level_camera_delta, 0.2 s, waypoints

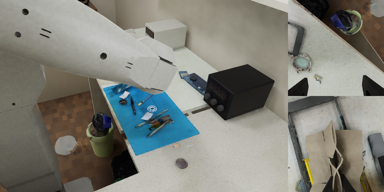R -130 547 922, -18 87 47, 93 -1 37, 8. L -279 453 1038, 1 100 1, -90 1 45, 60. Camera 583, 0 61 79, 100 0 0

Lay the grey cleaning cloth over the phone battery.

R497509497499500501492 L500500500500500500501
